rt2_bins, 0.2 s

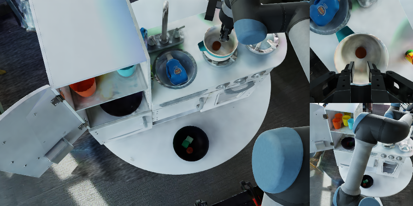R 739 -75 135, -1 0 -100, 82 -57 0, 24. Camera 311 338 1119, 27 -10 -96, -35 -94 0

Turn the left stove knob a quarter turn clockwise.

0 128 128 128 128 128 128 182
